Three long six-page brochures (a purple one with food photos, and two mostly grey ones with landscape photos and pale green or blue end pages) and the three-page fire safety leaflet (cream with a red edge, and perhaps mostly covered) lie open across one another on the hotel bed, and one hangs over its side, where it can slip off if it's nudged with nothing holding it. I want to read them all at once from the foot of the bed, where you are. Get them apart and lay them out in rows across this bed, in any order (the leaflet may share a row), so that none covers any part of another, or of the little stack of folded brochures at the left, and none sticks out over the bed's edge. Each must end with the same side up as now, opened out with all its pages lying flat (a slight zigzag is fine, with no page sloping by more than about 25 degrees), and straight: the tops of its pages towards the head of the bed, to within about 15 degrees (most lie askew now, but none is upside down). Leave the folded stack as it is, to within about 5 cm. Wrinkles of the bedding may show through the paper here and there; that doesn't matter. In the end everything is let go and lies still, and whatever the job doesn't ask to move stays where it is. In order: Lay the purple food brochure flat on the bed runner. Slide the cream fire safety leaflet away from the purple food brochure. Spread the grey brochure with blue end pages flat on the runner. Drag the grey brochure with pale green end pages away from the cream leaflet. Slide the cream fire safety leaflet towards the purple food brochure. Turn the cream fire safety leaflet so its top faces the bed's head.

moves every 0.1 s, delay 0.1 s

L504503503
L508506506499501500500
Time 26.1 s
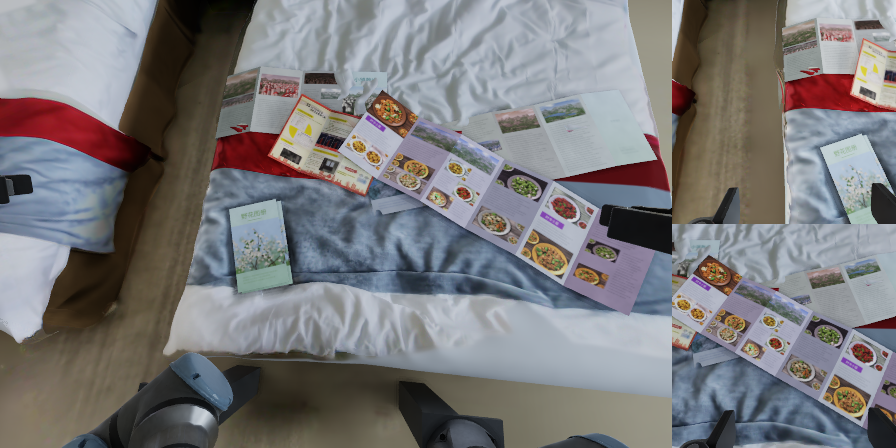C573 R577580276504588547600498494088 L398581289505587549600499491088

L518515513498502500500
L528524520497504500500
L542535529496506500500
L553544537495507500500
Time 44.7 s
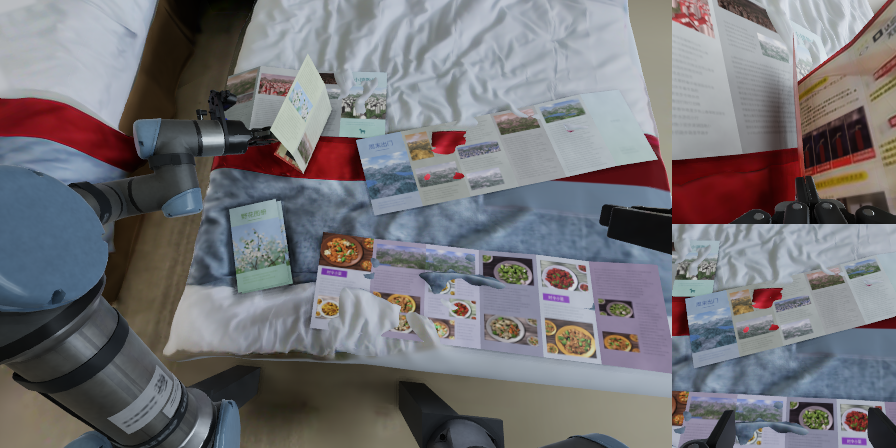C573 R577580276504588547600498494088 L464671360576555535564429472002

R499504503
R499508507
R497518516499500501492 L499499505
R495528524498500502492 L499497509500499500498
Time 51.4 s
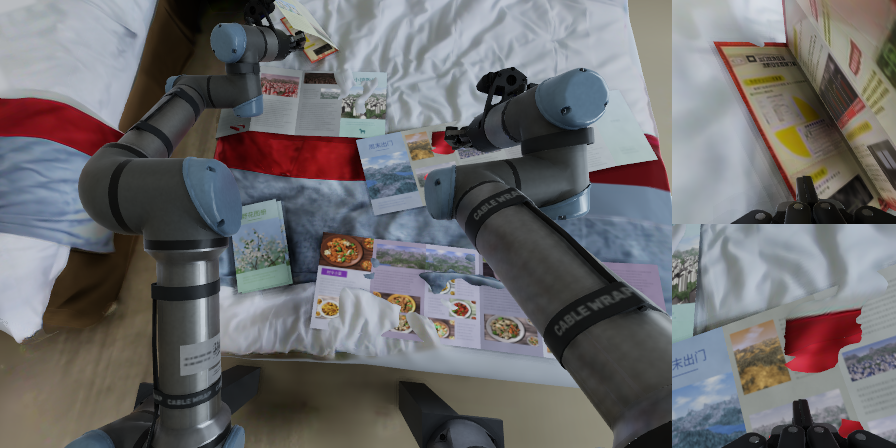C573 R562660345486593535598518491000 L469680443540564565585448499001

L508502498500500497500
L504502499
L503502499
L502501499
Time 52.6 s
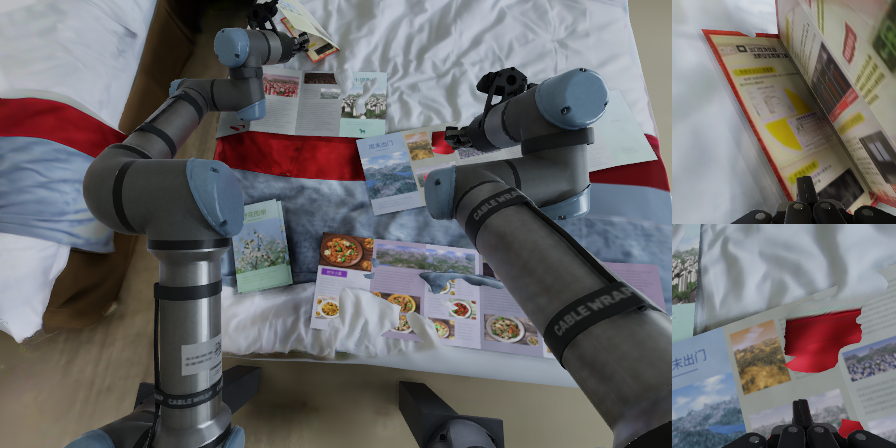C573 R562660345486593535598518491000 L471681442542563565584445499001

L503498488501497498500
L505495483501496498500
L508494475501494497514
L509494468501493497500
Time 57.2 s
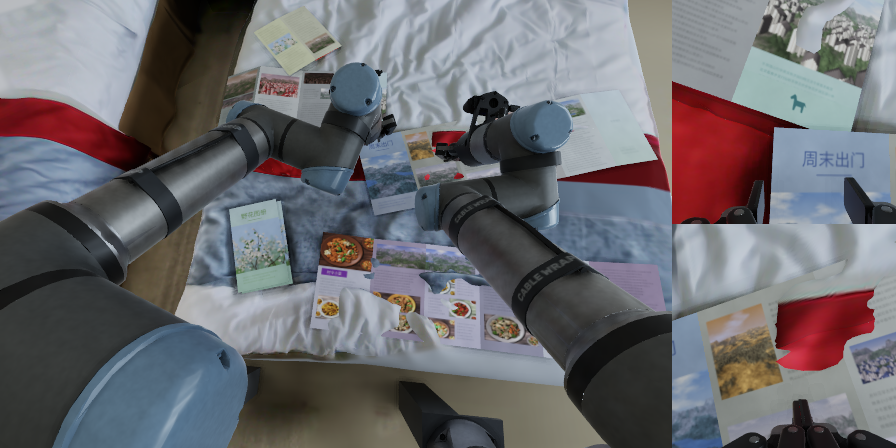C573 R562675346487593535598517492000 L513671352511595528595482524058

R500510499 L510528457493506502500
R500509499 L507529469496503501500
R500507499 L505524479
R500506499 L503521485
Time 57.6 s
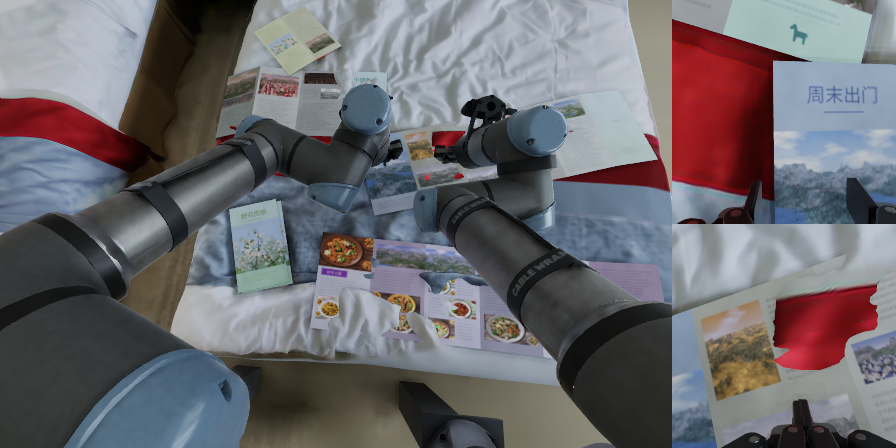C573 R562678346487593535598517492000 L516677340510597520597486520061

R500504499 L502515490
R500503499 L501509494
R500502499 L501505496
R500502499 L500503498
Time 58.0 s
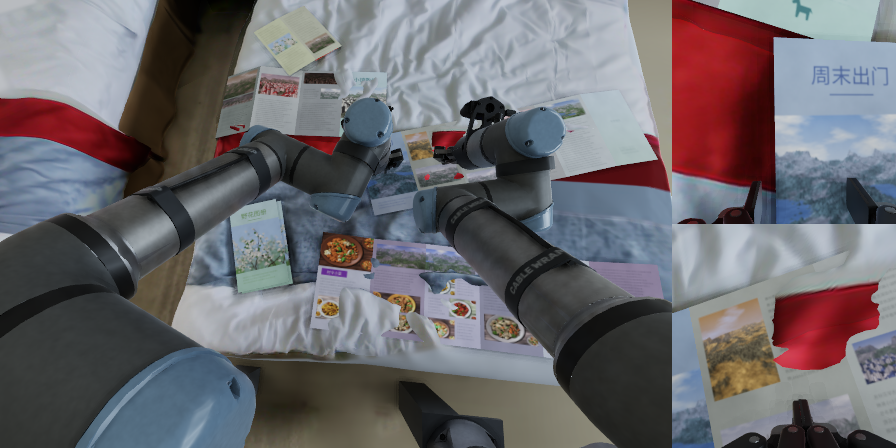C573 R562679346487593535598517493000 L516681338510598520597486520061

L500502498
L500501498
hold
hold
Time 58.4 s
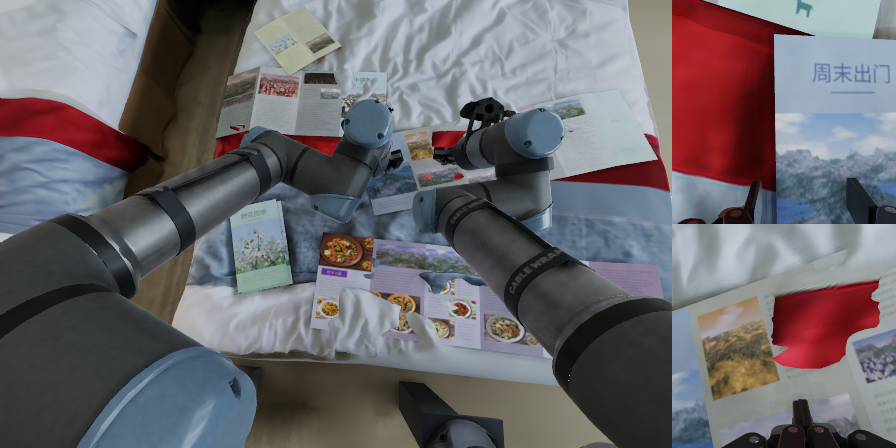C573 R562679346487593535598517492000 L516681338510598520597486520061

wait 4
L501500501
R500500500 L502500500
R500501500 L502501500500501500500
L502501500
R500502500 L502501500
R500502500 L501502501
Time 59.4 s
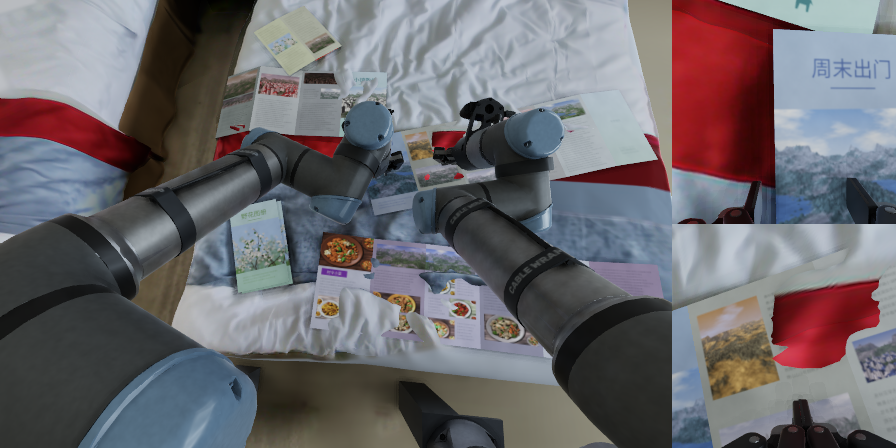C573 R562679345487593535598517492000 L517682337510598519597486519061

R500503500 L501503501
R501503500 L500503501
R501503500 L500503501
R501503500 L500503501
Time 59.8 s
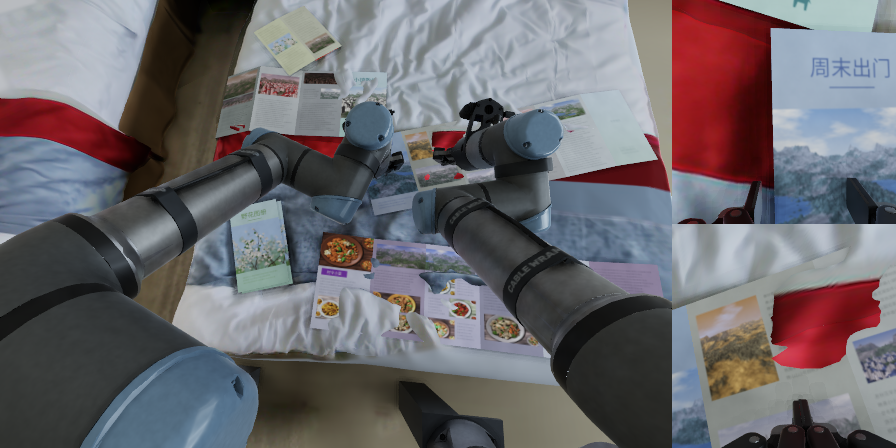C573 R562680346487593535598517492000 L517682337510598519597486519061

R500503500 L500503500
R500503500 L500504500
R500504500 L500504500
R500504500 L500504500
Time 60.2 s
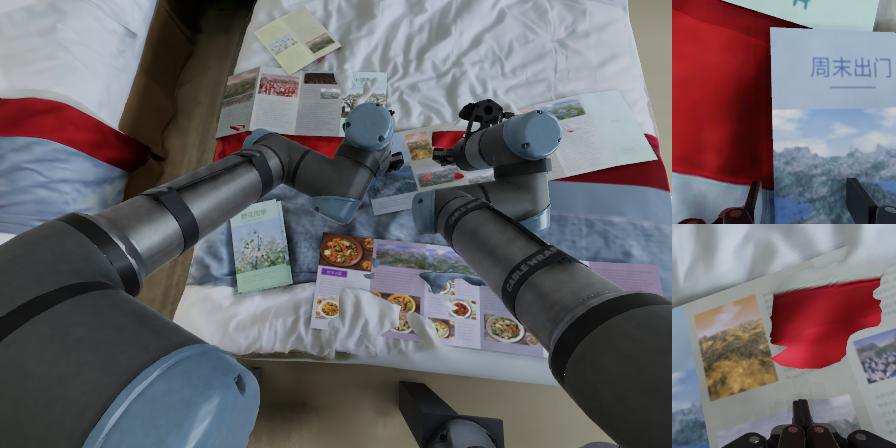C573 R562680346487593535598517492000 L517683337510598519597486519061

R500504499 L500504500
R500503499 L499504500
R501503499 L499504500
R500503500 L499504500
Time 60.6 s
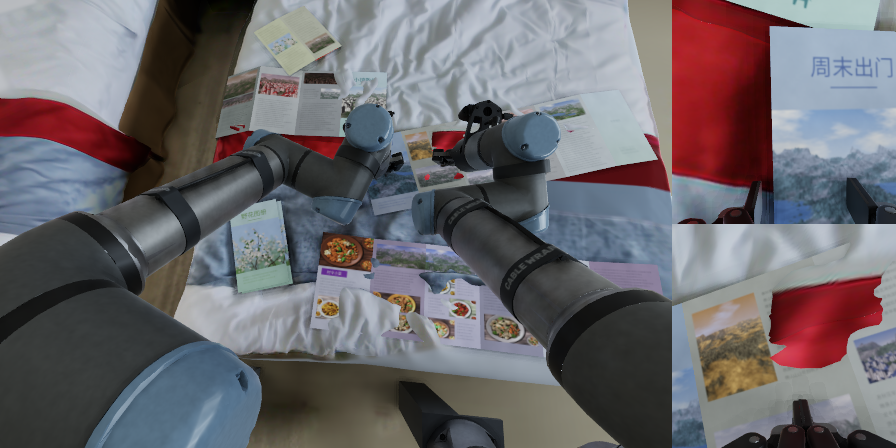C573 R562681346487593535598517492000 L517683337510598520597486519061

R500503500 L499504499
R500503500 L499504499
R500503500 L499504499
R500504500 L499505499
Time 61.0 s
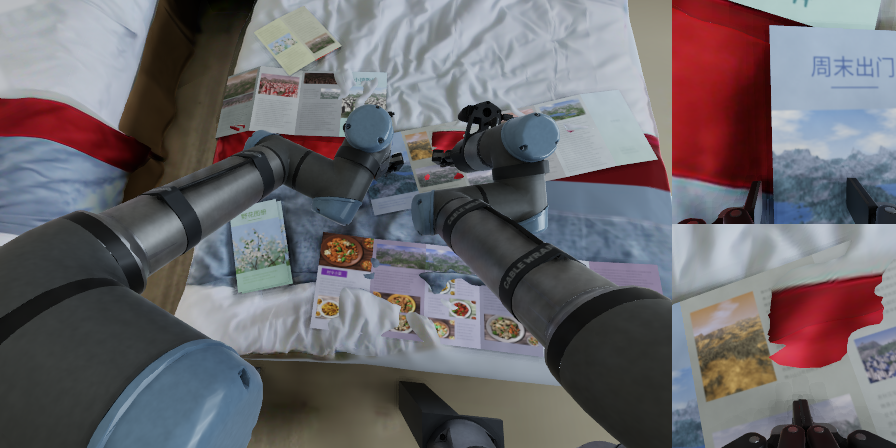C573 R562682346487593535598517492000 L517684337510598520597486519061

R500504500 L499505499
R500504500 L499505499
R500503500 L499504499
R501503499 L499504500
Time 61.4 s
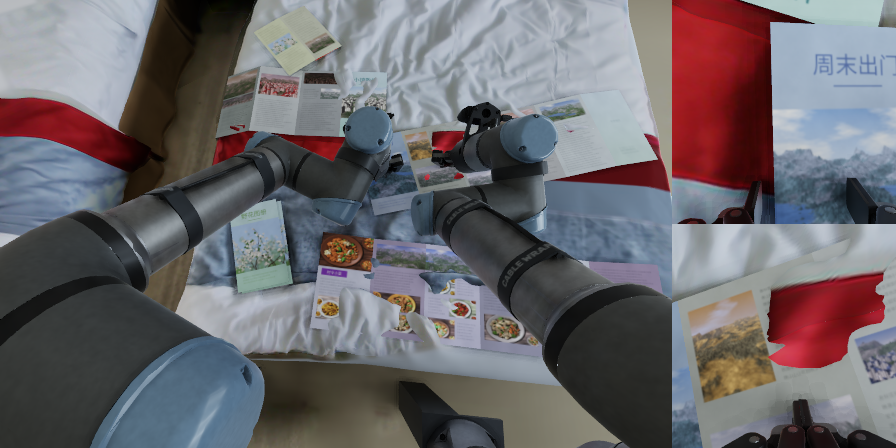C573 R562683346487593535598517492000 L517685337510598520597486519061

R501503499 L499504500
R500500500 L500500500
hold
hold
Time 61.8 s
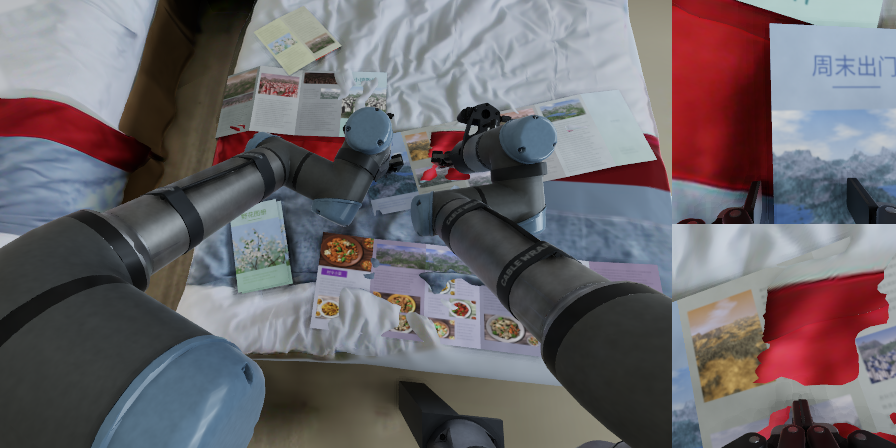C573 R562683346487593535598517492000 L517685337510597520597486519061

L500498500
L500497500
L500496500
L500497500
L500497501
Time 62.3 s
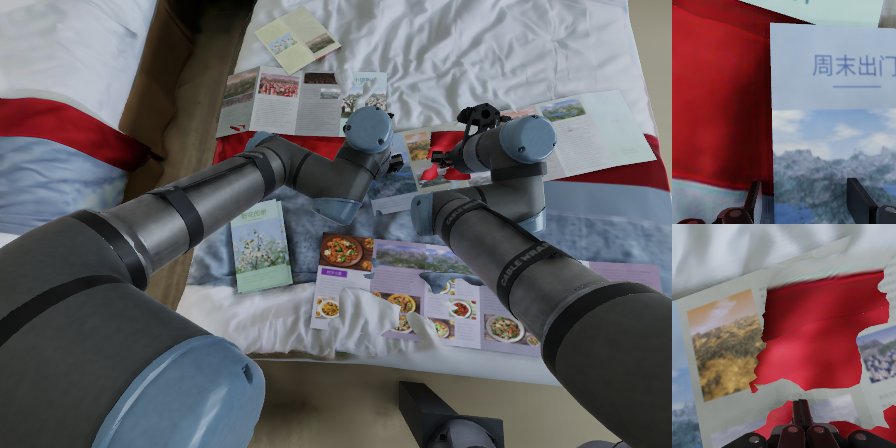C573 R562683346487593535598517492000 L517685337510598519597486519061

L500497501
R500500500 L500497501
L500497501
L500497501
L500498500
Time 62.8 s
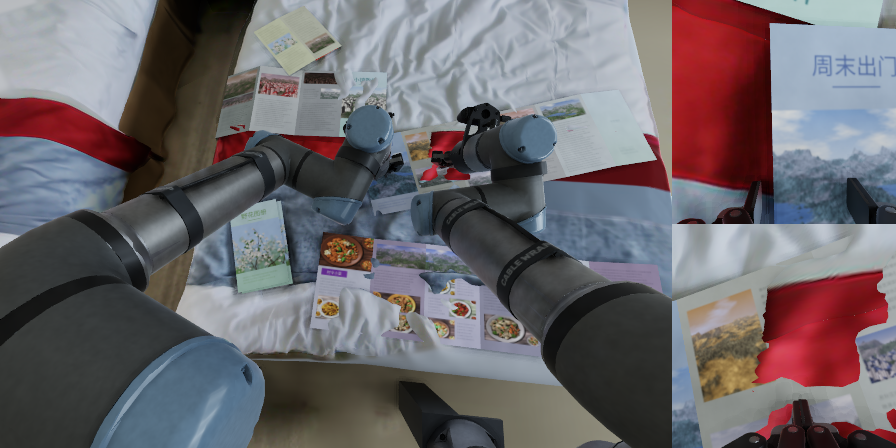C573 R562683346487593535598517492000 L517685337510598519597486519061

hold
hold
hold
hold
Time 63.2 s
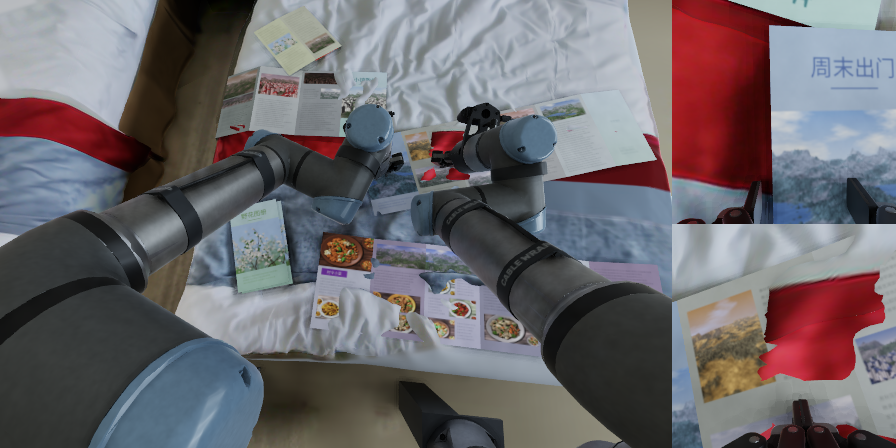C573 R562683346487593535598517492000 L517684337510598519597486519061

R500506500 L500506500
R500507500 L500507500
R500508500 L501507500
R500508499 L502508500
R500507499 L502508500
R500506498 L503507500
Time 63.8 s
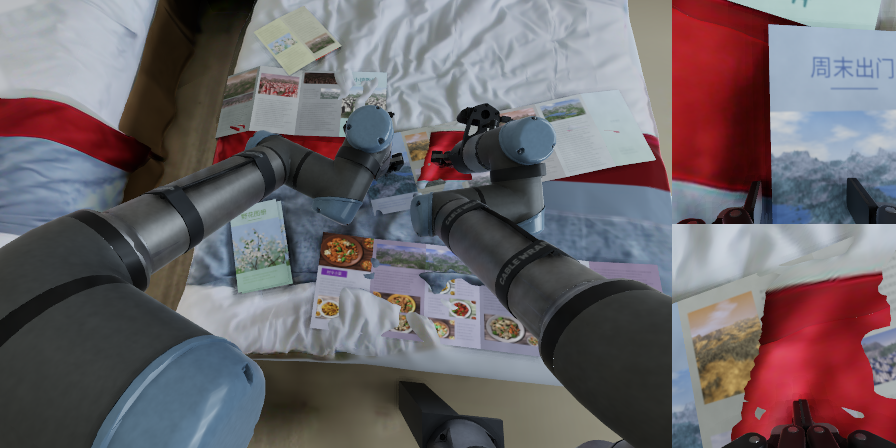C573 R561684346487592536598517493000 L517685338510598520597486519061

R500505498 L504505500
R500505498 L504505500
R500504498 L503505499
R500504498 L504504499
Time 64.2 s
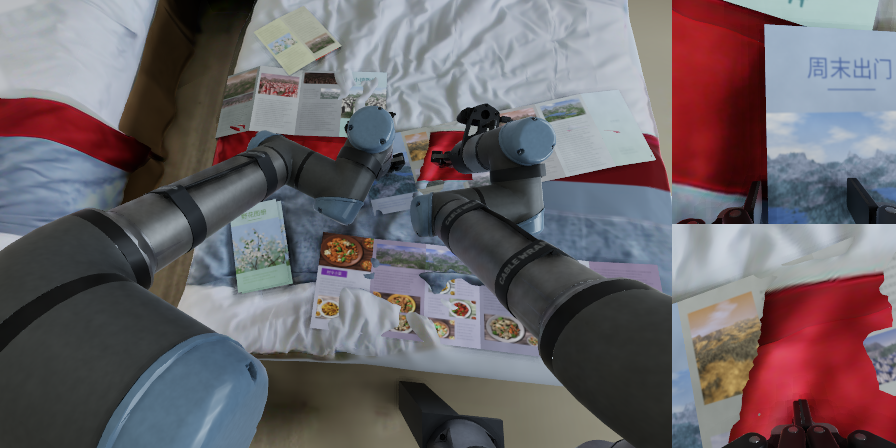C573 R561684346487592536598517493000 L518685338510597520597486519061

R500503498 L504504499
R501503498 L504504499
R500503498 L504504499
R500502498 L504504499
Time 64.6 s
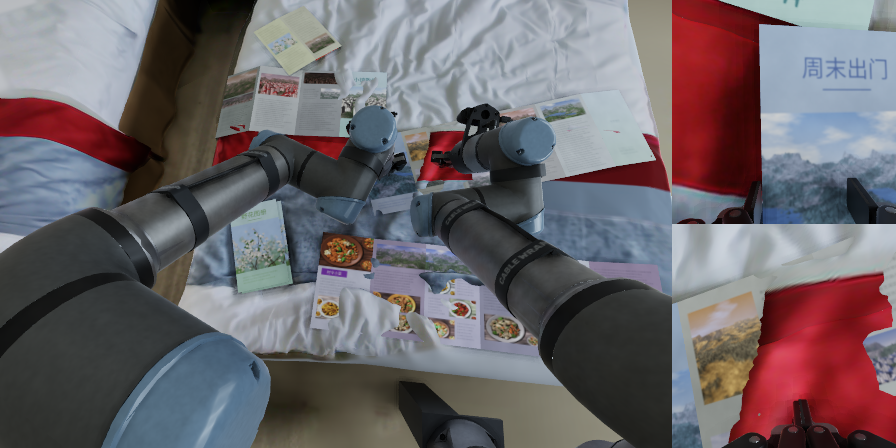C573 R561684346487592536598517493000 L519685338510597520597486519061

R500502498 L504504499
R500502498 L504503499
R500502498 L503503499
R500502498 L503503499
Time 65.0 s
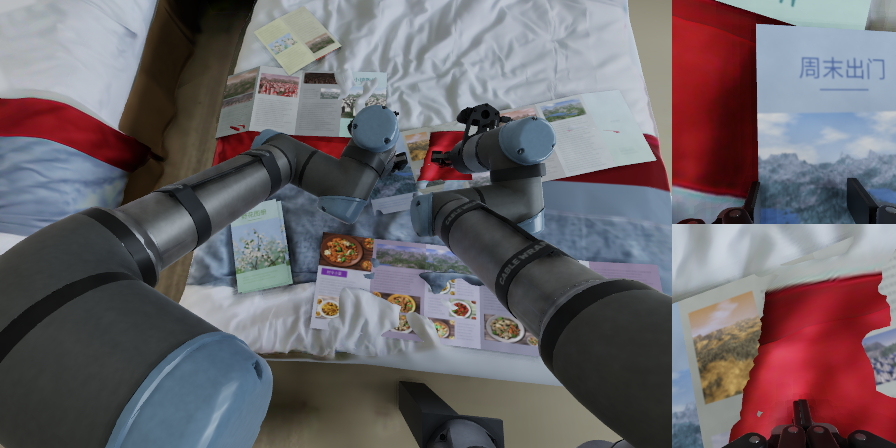C573 R561684346487592536598517493000 L520685338510597520597486519061

R500502498 L502503499
R500501498 L501503499
L501503499
L501503499
L501503499
L501503499
L501503499
L501503498
L501503498
L501503498
L503500499
L504496499
L506491500500500498500
